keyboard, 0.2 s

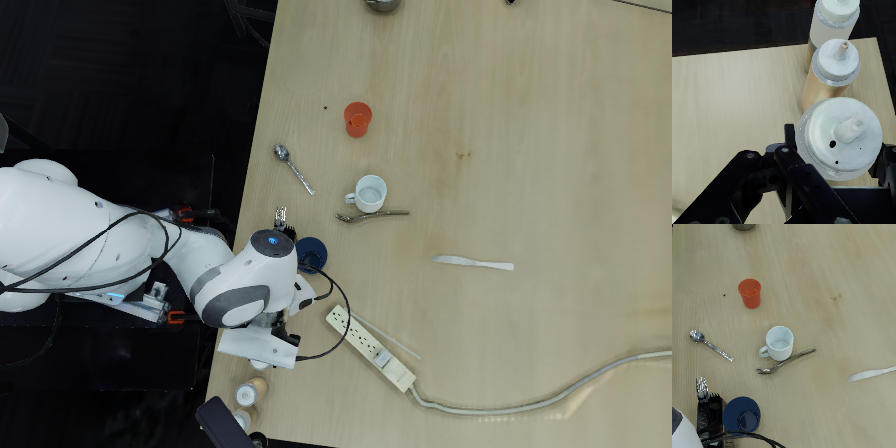R -151 981 -42, -14 82 -56, -97 0 25, 48. Camera 1166, 0 97 24, 100 0 0

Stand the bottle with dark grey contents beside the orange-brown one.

> a9 f17 s4 e1 j1 x39
